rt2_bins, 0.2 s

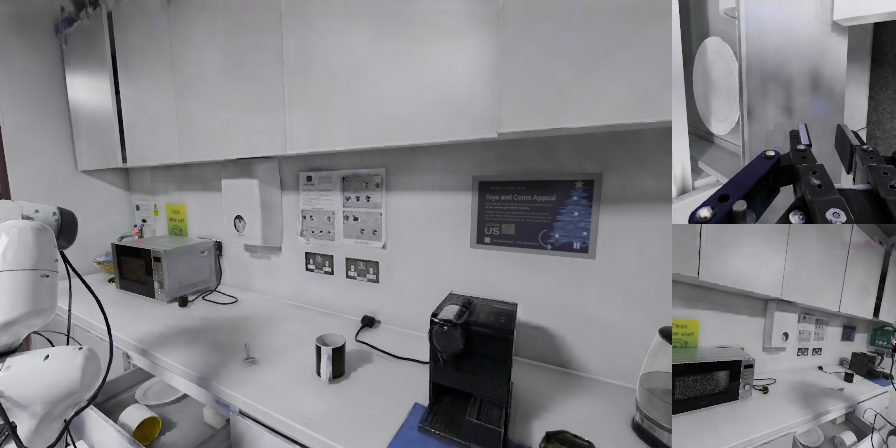R 126 393 -107, 70 -15 -70, -71 -3 -70, 27. Camera -100 -776 551, 80 58 -13, 58 -81 -2

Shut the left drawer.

0 128 128 128 128 128 128 179
